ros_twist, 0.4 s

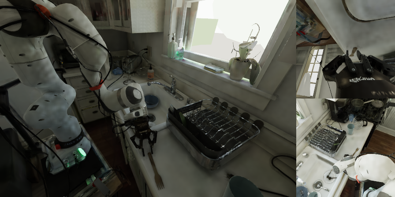R 230 -352 23, -32 -64 -69, 89 -45 0, 34. Camera -3 -599 553, 58 60 -54, 72 -70 0

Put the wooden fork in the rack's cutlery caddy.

twist: {linear: {x: -0.001, y: -0.001, z: -0.008}, angular: {x: 0.00, y: 0.00, z: 0.00}}
gripper: {position: 0.034}
